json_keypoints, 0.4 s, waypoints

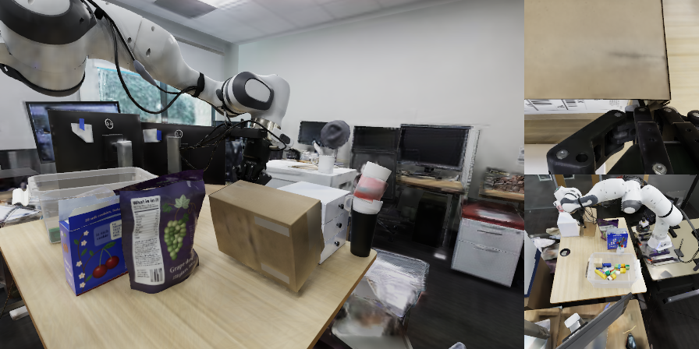R 631 -181 141, -38 3 -92, 9 100 0, 7. Camera 126 -591 351, 80 56 -21, 58 -82 4
{"arm": {"points": [676.9, -184.7, 251.5, 630.0, -194.3, 140.6, 632.4, -167.3, 140.6]}}

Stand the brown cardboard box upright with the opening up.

{"arm": {"points": [703.6, -124.7, 258.8, 663.7, -127.2, 145.2, 667.5, -107.6, 145.2]}}
